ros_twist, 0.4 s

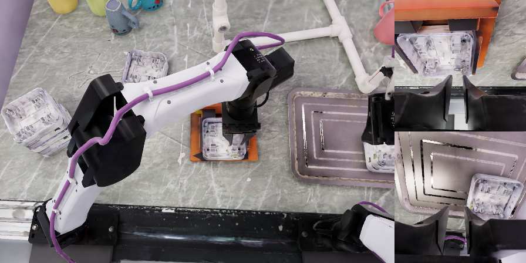R 211 -361 106, 37 3 -93, 10 -99 1, 30. L 211 -65 66, -1 -2 -100, 1 -100 2, 21. Camera -2 7 706, 34 3 -94, 3 -100 -2

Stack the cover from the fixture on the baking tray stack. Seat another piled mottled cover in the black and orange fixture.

right_twist: {linear: {x: -0.028, y: 0.285, z: 0.021}, angular: {x: 0.00, y: -0.01, z: 1.30}}
right_gripper: {position: 0.030}
left_twist: {linear: {x: 0.167, y: 0.221, z: 0.034}, angular: {x: -0.01, y: -0.50, z: -0.13}}
left_gripper: {position: 0.020}
